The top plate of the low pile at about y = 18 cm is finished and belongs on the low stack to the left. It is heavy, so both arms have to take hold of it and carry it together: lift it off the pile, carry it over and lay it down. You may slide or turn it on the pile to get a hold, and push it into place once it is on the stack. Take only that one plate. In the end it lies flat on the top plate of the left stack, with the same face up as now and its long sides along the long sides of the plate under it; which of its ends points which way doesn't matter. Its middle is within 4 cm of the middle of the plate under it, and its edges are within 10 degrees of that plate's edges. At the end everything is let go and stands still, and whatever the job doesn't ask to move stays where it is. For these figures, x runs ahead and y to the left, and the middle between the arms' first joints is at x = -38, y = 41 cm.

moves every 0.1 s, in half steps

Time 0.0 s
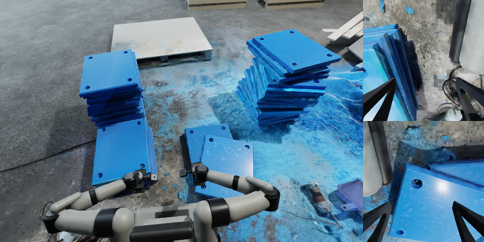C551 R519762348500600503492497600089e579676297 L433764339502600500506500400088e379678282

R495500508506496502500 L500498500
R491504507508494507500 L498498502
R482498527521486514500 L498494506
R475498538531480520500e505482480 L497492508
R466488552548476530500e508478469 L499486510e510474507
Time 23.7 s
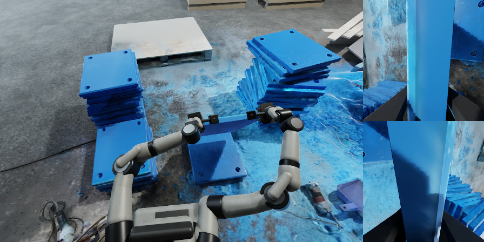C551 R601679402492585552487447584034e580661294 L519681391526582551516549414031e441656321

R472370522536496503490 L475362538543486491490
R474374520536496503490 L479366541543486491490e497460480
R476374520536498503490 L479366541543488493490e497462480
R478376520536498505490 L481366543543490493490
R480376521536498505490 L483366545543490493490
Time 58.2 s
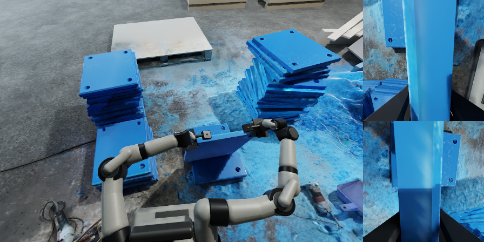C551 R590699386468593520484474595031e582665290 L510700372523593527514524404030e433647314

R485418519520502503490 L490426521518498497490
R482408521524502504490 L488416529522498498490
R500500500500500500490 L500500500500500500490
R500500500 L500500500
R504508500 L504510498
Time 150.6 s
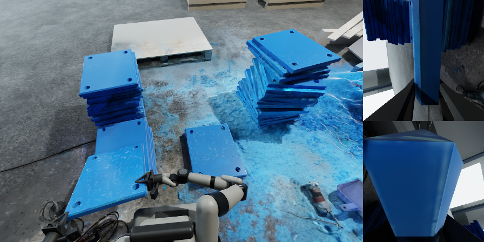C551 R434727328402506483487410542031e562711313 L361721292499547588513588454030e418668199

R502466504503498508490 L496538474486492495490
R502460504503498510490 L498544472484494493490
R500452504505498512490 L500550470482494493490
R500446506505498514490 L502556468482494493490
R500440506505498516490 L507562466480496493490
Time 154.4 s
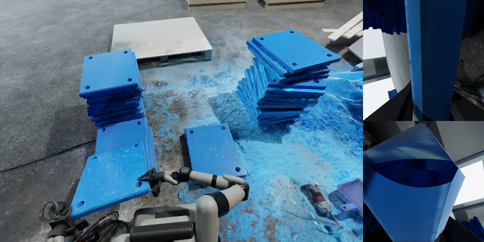C551 R436728331402509485486410542030e564710313 L360725298485549586515587453031e418666200

R485474481500494504490 L494494500500498500490
R487482481500494502490 L492488501502498500490
R487488481 L490480501504496502490
R488494479500494500490 L488474503506496502490
R490492479 L488476503506496502490
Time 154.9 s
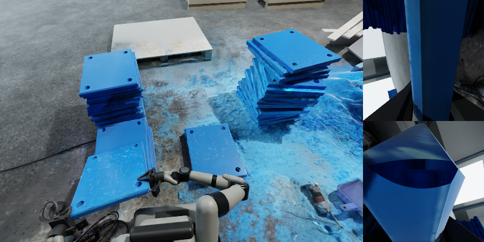C551 R436728331402509485486410542030e564709313 L360725299485550585515587452031e418666200

R489492481 L490478503506498502490
R489490483 L490478503506498502490
R489490481 L490478503506498502490
R489492481 L490478503506498502490
R489490481 L490478503506498502490
R489490483 L490478503506498502490
R489490483 L490478503506498502490
R489492481 L490478503506498502490
R489492481 L490478503506498502490
R489492481 L490478503506498502490
R489492481 L490478503506498502490
R489490481 L490478503506498502490
R489486485500494502490 L490482501
R489482489500494504490 L490484501504496502490
R489478491502494506490 L492490499
R488474495502494506490 L492494497500496500490
R490468499501496508490 L494498496
R490464503503496510490 L494504494
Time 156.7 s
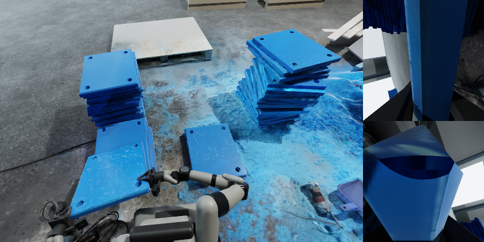C551 R436728331402508483485410542030e563709314 L359725299484550585515587452031e418666200

R489460507503496512490 L497508492498496500490
R489454509503498512490 L497512490496496498490
R491448513505500514490 L499516488494496498490
R491442515505500516490 L499520488494496498490
R491438519505500518490 L499526486492496497490
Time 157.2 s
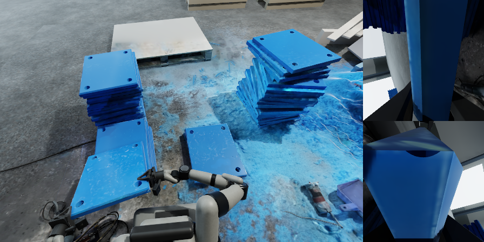C551 R436727332402507481485410541030e562710314 L360725299484550585516587453031e419666200

R490432523505500518490 L501528484490496497490
R490434527505502518490 L503528488490498497490
R490436531505504518490 L503530492490500497490
R489436537505506516490 L500530496490500497490
R491438545503506516490 L498530500490500497490
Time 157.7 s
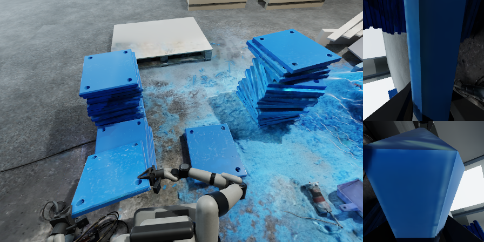C551 R436727334402506480486410541031e561711315 L360725300485549586516587453031e418666201

R491436545503506516490 L496530504488500497490e481486517
R491434545503506518490 L494528504488500499490e479484518
R491434543503506518490 L490528505488500499490
R500500500500500500490 L500500500500500500490
R500500500 L500500500
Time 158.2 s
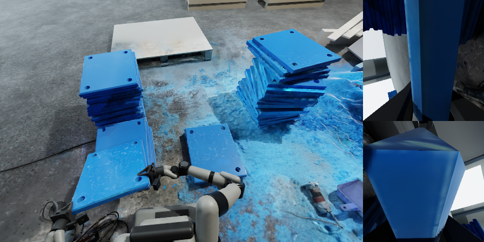C551 R435727338402506480486410541031e560711316 L359725304486549586516587453031e414664203

R503496490 L502502496
R501494490 L501504486
R499492490 L506504476
R499492492 L506504468
R496492494 L505504464
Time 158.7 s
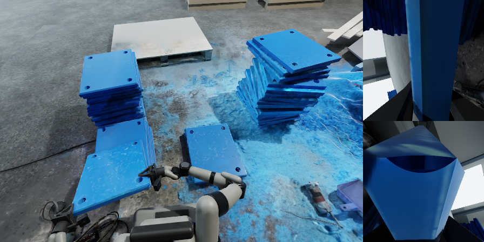C551 R436728336402506480486410541030e561711315 L361725301486549586516587453031e417665201

R494490496 L505504464
R494490502 L505504464
R494490502 L507504456
R493488508 L505504458
R493488510 L509504455
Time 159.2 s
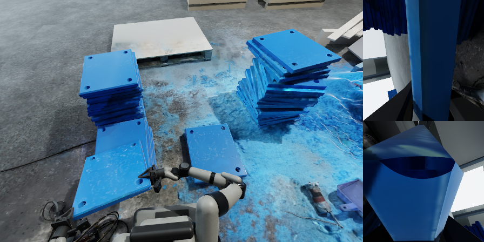C551 R436729335403507478484410541030e561711315 L362726298485548586517587454031e420666200

R496486502 L514502449
R496486504 L520502441
R498484504 L523502438
R494486506 L514504443e545494485
R494484506 L510502453
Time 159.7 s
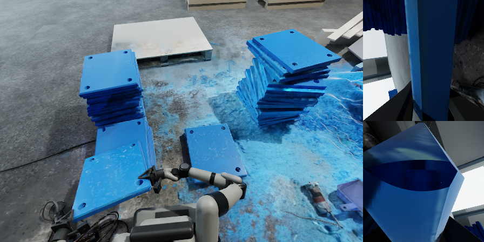C551 R436729334403508479484410540030e561711315 L363726295485548587516588455031e422666199

R495482510500502506490 L511500457e537492489
R495484510 L509504461
R491484513500504504490 L499506484
R491484513500506504490 L497504482e508494499
R493484516500506504490 L497504484
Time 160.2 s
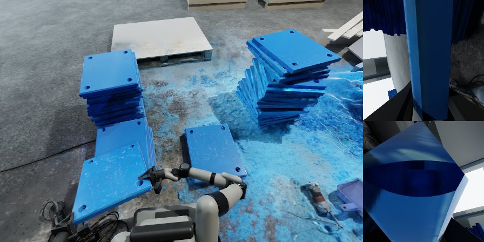C551 R437729333403507477484410540030e561711315 L365726292486548586516587454031e425665198

R493486516500506504490 L497504486
R493486516500506504490 L497504486
R493486516500506504490 L497504486
R491486515500506504490 L495504488
R489484515500504504490 L491504487
R487484515498506506490 L487504489
R483482513498506506490 L486502495496502502490
R481482513498506506490 L484500495
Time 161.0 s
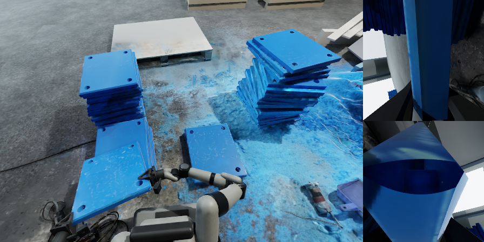C551 R436729333403507477484410540030e561711315 L364725293486549586516587454031e424665198

R481482513498506506490 L484500495
R483482513498506506490 L486502495
R481482513498506506490 L484500497496502500490
R481482513498506506490 L484500497
R481482513498506506490 L484500497
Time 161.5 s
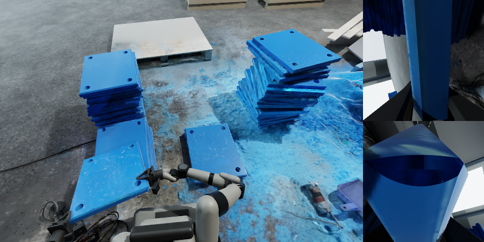C551 R434728333403506478485410541031e560712316 L361725294488549586515587453031e420664200

R483482513498506506490 L484502495
R481482513498506506490 L484502497496500502490
R481482513498506506490 L484502497
R481482515498506506490 L484502497
R481482515498506504490 L484502497
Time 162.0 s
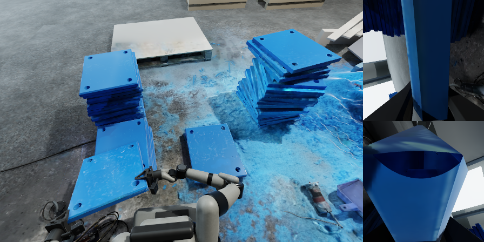C551 R432728332402505478486410542031e559713316 L358724295488550586513587452031e418664201

R481482513498506504490 L486502499496500500490
R481482513498506504490 L486502499
R483482513498504506490 L486502499496502500490
R483482513498504506490 L486502499
R483482513498506506490 L484502499
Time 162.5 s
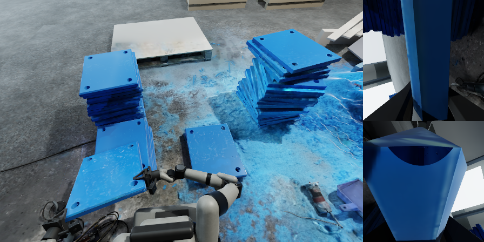C551 R430727332402505479486410542031e557714317 L355724296489550586512586451031e415664203

R483482515498506504490 L486502499
R483482513498506504490 L486502499
R483482513498506506490 L486502501496500500490
R483482513498506506490 L486502501
R483482513498504506490 L486502501496502500490
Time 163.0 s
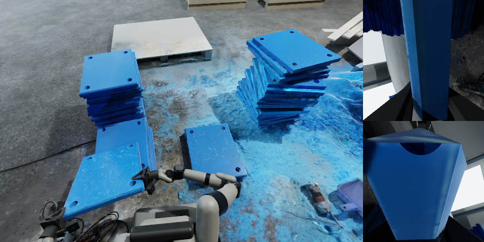C551 R428727332402504480487411543031e556715317 L353723298490551586512586450031e412663205

R483482513498504506490 L486504499
R485482513498506506490 L486502501
R485482513498506506490 L488504501
R485482515498506504490 L486504499
R485482513498506504490 L486502501496500498490
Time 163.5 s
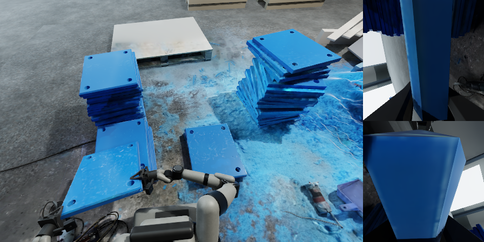C551 R426726332402503480488411544031e555716317 L350723299491551585511586450031e409662207

R485482513498506504490 L486504501496502498490
R485482513498506504490 L486504501
R485482513498506506490 L488504501
R487482513498508504490 L488504499498502500490
R485482513498508504490 L488504501
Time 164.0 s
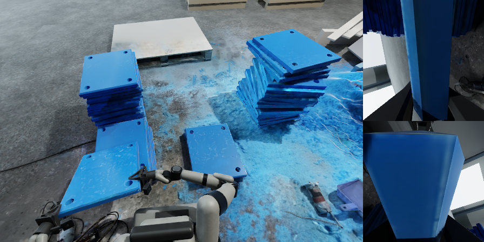C551 R424726332402504482488411545030e553716318 L347722300493552585510585449031e406661209

R487484515498508504490 L486504501
R487484515500506506490 L488504501496502498490
R487484515500508506490 L488504501
R487482515500508506490 L488504501e492504505
R489482515500508504490 L490504499e492506505
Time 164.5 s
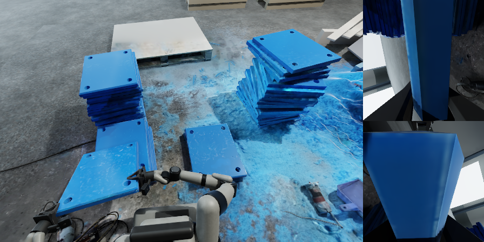C551 R422726332401503483489412545030e552717318 L345722302494552585509585449031e403661212

R489482515500508504490 L490504501498502500490
R487484517500508504490 L490504501
R487482515500508504490 L488504503
R489480515500508504490 L490504501496502498490
R489482517500508504490 L490502503
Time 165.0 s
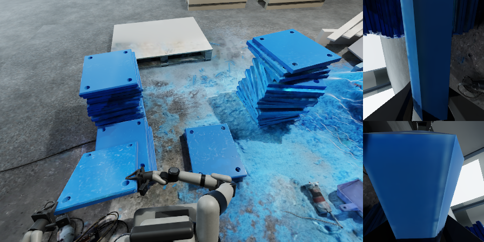C551 R420725332401504485490412546030e551718318 L342722303496552585509585448031e401661215

R489484517500508504490 L490504501
R489484517500508506490 L490504501498502500490
R489482515500508506490 L490504501
R489480515500508506490 L490504503
R491480517500508506490 L490504501496502498490
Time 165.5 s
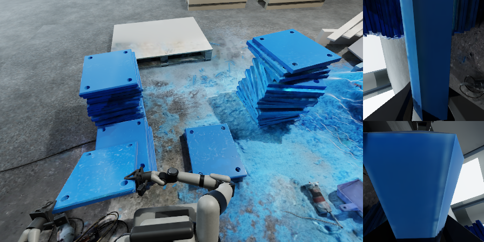C551 R418725332401504487491412546030e550718319 L340721305497553585507585448031e398660218

R491482517500508504490 L490504501
R491482517500508504490 L490504501
R491484517500508504490 L490504501498502500490
R491484517500508504490 L490504501
R491482517500508506490 L490504503
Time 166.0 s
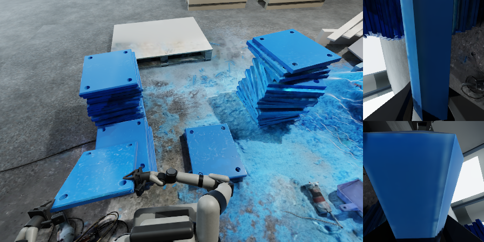C551 R417725332401504489491412547030e549719319 L338721306499553585507585447031e396658222

R491482517500508506490 L490504501496502498490
R491482517500508506490 L490504503
R491482517500508506490 L492504501
R493482516500508506490 L494506500
R495482516500508506490 L494506500
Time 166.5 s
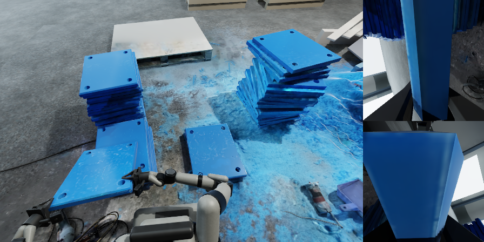C551 R415724332401504490492412548030e548719319 L336720308500553585506584447031e394657225

R495484518500506504490 L496506498
R497484518500506504490 L498508496
R497484516500506504490 L498508496
R497484516502506504490 L498508496
R497486518502506504490 L500508496
R497484518500506504490 L500506496
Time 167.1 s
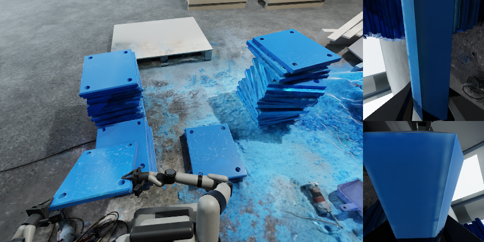C551 R415724332401504490492412548030e548720319 L336720308500553585507584447031e394657226

R497484516500506504490 L500506496
R497484516502506504490 L500506496
R497486518500506504490 L500506496
R497484518500506504490 L500506496
R497484516500506504490 L500506498
R497484516500506504490 L500506498
R497484518500506504490 L500506498
R497484518500506504490 L500506498
R497484518500506504490 L500504498
R499486520502506504490 L502504500
R500486522502506504490 L502504502
R502484526500506506490 L504504506
R504484530500506506490 L505504510
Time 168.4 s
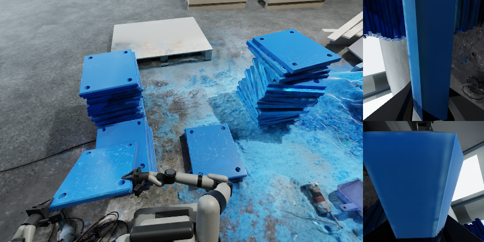C551 R415724332401503490492412547030e548720319 L336720308500553585507584447031e394657226

R505484536500506504490 L505504512
R507484541500506504490 L505502516
R507482543500508504490 L506502521
R509482543500508506490 L508500521
R500500500500500500490 L500500500500500500490
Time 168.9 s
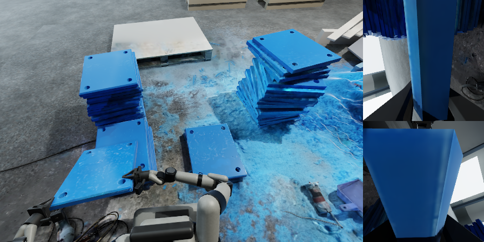C551 R416724334401503488491412547030e548719319 L337721308500553585509584447031e394657225

R500500500 L500500500
hold
L504500502
hold
R505500518 L507498515
R509502535 L512498525
R510500531 L508498523
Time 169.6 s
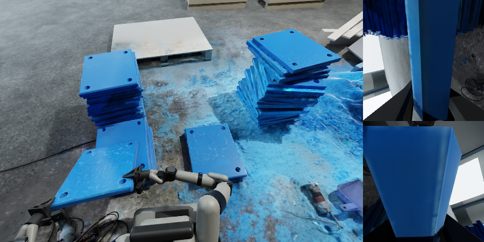C551 R416725334401503486490412547030e548719320 L337721309499553585510584447031e394657225

R508500529 L506496523
R500500500500500500490 L500500500500500500490
L500500500
L504500502
L504500502
R500496504
R500492506
R499486510498500500490
R499482512
R499476516496502500490
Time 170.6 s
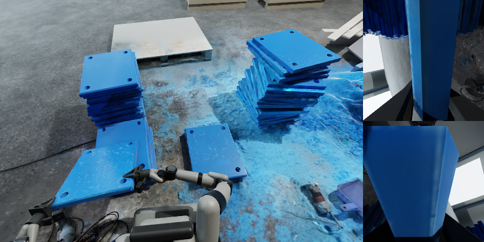C551 R416725335401505485489412547030e548718320 L338721309499553585511584447031e395657225

R499474518
R498472522
R498470522496502504490
R499470520498504504490
R499472520498504506490
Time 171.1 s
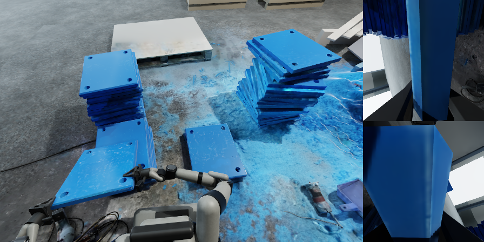C551 R416725335401507485486414549031e548717321 L338721309499552585511585448031e395657225

R499472520500504506490
R499472520500504506490
R499472520500504506490
R499472520500504506490
R499472520500504506490 L500504500
R499472518500504506490
R499472520500504506490 L502504500
R499472520500504506490 L502504500
R499472520500504506490 L500504500
R499472518500504506490
R499472520500504506490 L502504500
R499468518499504508490 L502510496
R499464518499504508490 L502512494496502500490
R499460518499504510490 L505518490494502500490
R499456518501502512490 L505520488492502499490
R499452518501502512490 L505524484492502499490
R499450518501504512490 L507528482490502499490
R497446516501504514490 L507532482490502497490
R497442518503504516490 L510536479488502497490
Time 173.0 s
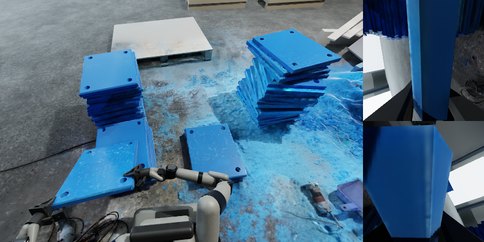C551 R417725335401507484486414549031e548717321 L338721309499552585511585448031e395657225

R497440518503504516490 L512538479486502497490
R499436518503504516490 L514542479486502497490
R499432520503504518490 L516546477484504497490
R499430520503504518490 L516550475482504497490
R498428522505504520490 L522554476482506495490
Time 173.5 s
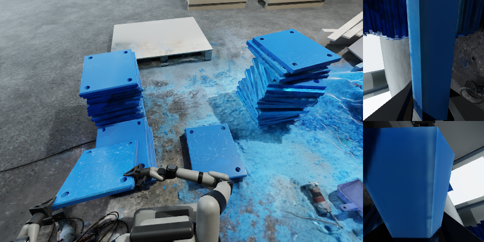C551 R417724336401507485486413548031e548717321 L338721309500552585512585448031e395657225

R498426524505504520490 L524558476480506495490
R500426526505504520490 L527558482480508497490
R500428528503506520490 L527556486478508496490
R500428530503506520490 L527554488478508498490
R500500500500500500490 L500500500500500500490
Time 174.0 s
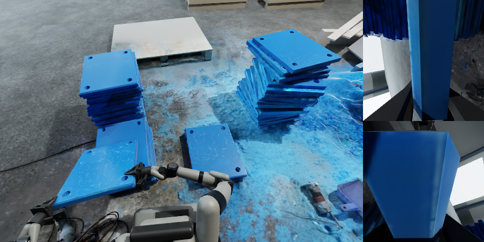C551 R418724338401507485487413547030e549717321 L340721310501551586513585449030e395657224

R500500500 L500500500500500500490
R495494492 L501506490
R494490494 L501506490
R494490494 L501506490
R494490494 L499506490
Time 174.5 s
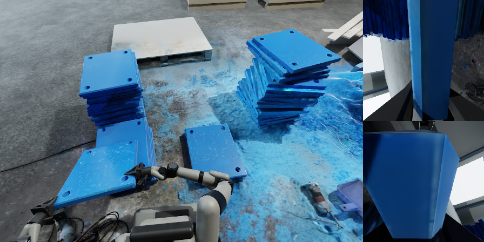C551 R418725337401507485486413547030e549716321 L340721310501551586513585449031e395657224

R494490494 L499506490
R494490496 L501508492
R494492496 L500508494
R496492496 L502508494
R496492498 L500508494
R496492498 L502508496
R496492500 L502508496
R498492498 L502508496
R498490500500500504490 L504508498
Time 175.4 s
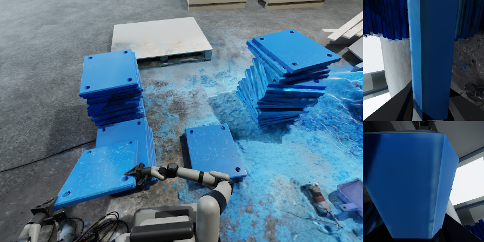C551 R418725337401507485486413547030e549716321 L340722309501551586513585449031e395657224

R498492500 L502506498
R498492502 L504506500
R498492502 L504506502
R498492502 L504506502
R500490502 L504504502
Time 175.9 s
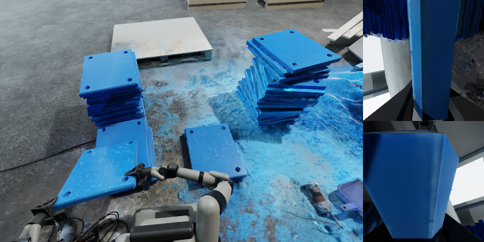C551 R418725337401507485486412546030e549717320 L340722309501551586513585449031e395657224

R500490504 L506504504
R500490504 L506506504500502500490
R500492504 L504506504
R500492506500500504490 L504504506
R500490506 L503504508
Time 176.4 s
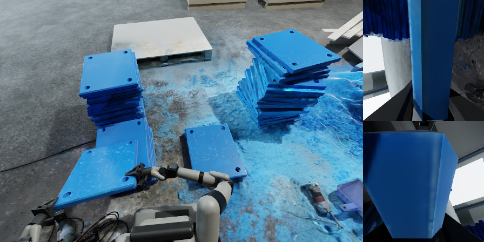C551 R418726337401507485486412546030e549717320 L340722309501550586513585450031e395658225

R500490506 L503502508
R499490508 L503502510
R499490508 L505502510
R501490508 L505504510
R501490510 L503504510
R501490510502502502490 L503504510
R501490510 L503504512
R501492510 L501504510500500502490
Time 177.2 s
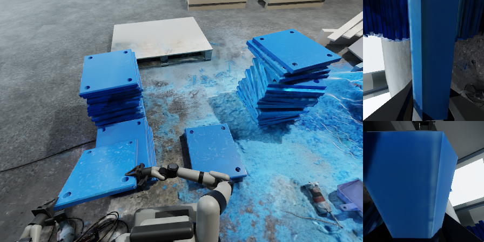C551 R418726337402507484486412546030e549717320 L341723309501550586513586450031e395658225

R501492512 L501504512
R501490512 L501504512
R503490512 L501504514
R503490514 L501504514
R501488514 L501504514
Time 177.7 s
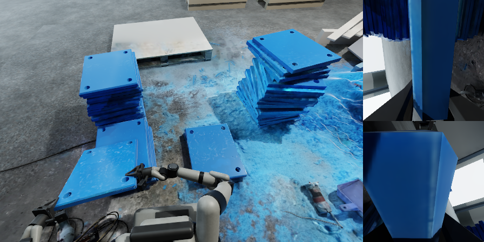C551 R419726337402507484486412545030e549717320 L341723309501550587514586451031e395658225

R501488514 L501504516
R501488514 L501502516
R501488514 L501502516
R501488514 L501502516
R501488514 L501502516
R501488514 L501502516
R501488514 L501502516
R501488514 L501502516
R501488514 L501502516
R503488514 L501502516
R501488514 L501502516
R501488514 L501502516
R501488514 L501502516
R501488514 L501502516
R501488514 L501502516
R503488514 L501502516
R503490516 L503504518
R503488516 L503504518
R503490516 L503504518
R500500500500500500490 L500500500500500500490
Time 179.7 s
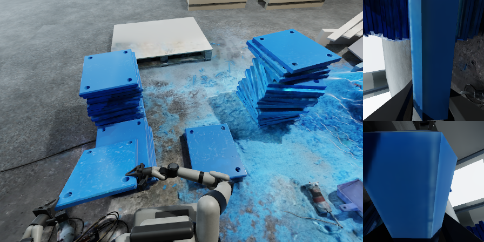C551 R419727337402507484486412545030e549717320 L341724309501550587514586451031e395658224

hold
L498494496
L500494498
R501500508 L498494498
R503500514502504500490 L498496498
R503500520 L498496498
R504500524502506498490 L498496498
R506500531502508498490 L500492502
R505502536504510498490 L500492504502502500490
R507502543504512498490 L502490504
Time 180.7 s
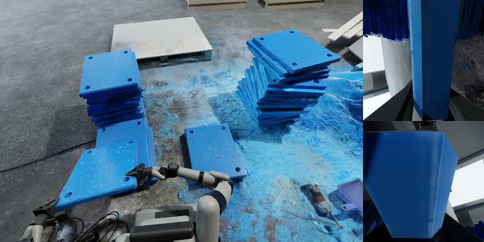C551 R419727337402507484486412544030e549717320 L341724309501550586513586450031e395658224

R508502549504514498490 L502490504
R510504555504516498490 L501488508506502500490
R512504559504516496490 L503486510506502500490
R513504565504518496490 L503486510506502500490
R513504571504520496490 L503484512506502500490
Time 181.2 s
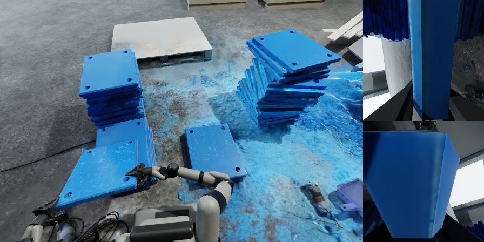C551 R419727338402507484486411544030e549717320 L341723309502550587514586450031e395658225

R514504577504522496490 L503482514508502501490
R516504581506522496490 L503482514508502503490
R516506583506522496490 L501480514508502503490
R516506581506522496490 L497478514508500503490
R516506579506522496490 L497476514510500503490
